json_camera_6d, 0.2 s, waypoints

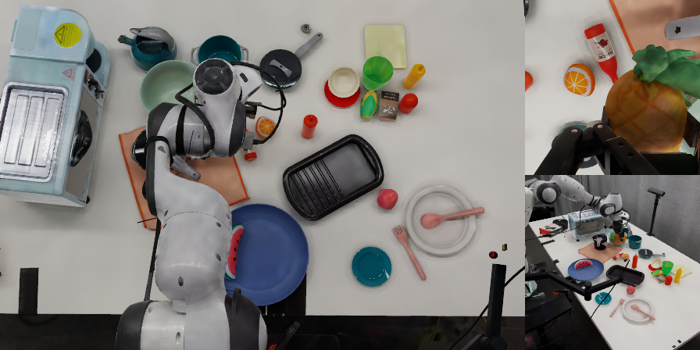R -83 -146 1300, 1 9 100, -99 -14 3, 70. Camera 1384, 0 -21 -98
{"arm": {"position": [-0.083, -0.146, 1.300], "rotation": [-0.138, 0.987, -0.084, -0.990, -0.136, 0.025], "gripper": 0.070}}

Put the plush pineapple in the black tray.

{"arm": {"position": [-0.068, -0.136, 1.299], "rotation": [-0.177, 0.981, -0.083, -0.984, -0.175, 0.033], "gripper": 0.030}}
